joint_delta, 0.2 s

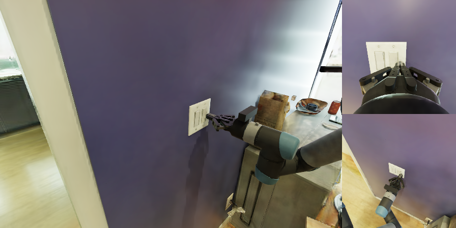R joints -223 -74 131 -237 -58 0, 576 -183 361, 98 -20 0, -20 -98 -1, 1. Camera 341 439 688, 52 -74 -44, -82 -57 -1

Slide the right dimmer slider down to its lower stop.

R492499514488508500499
